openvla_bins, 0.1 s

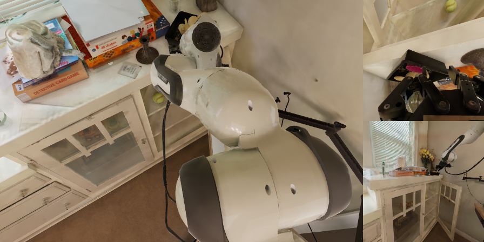R 15 -270 880, -13 -22 97, -98 19 -9, 50. Camera 1138, 0 -44 -90

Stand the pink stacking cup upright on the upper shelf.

135 114 126 135 129 134 145
